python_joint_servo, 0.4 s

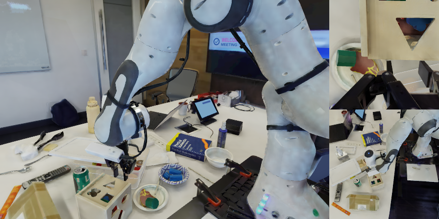R joints 51 36 -20 -126 26 155 76, 471 253 137, -2 -1 -100, 92 40 -2, 44. Camera -100 555 651, 69 -64 -34, -67 -74 3
arm.servo_j([0.892, 0.620, -0.345, -2.195, 0.452, 2.713, 1.332])
arm.gripper.move(0.044)

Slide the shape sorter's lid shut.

arm.servo_j([0.892, 0.635, -0.335, -2.185, 0.489, 2.740, 1.324])
